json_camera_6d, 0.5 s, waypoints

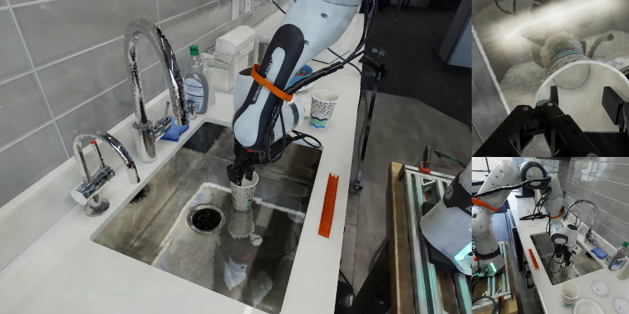R 23 74 879, -5 79 61, -62 46 -64, 51. Camera 693, 4 -79 -61
{"arm": {"position": [0.023, 0.074, 0.879], "rotation": [0.783, 0.410, -0.468, -0.621, 0.458, -0.636], "gripper": 0.051}}

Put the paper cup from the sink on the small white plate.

{"arm": {"position": [0.037, -0.009, 0.840], "rotation": [0.789, 0.398, -0.468, -0.613, 0.460, -0.643], "gripper": 0.051}}
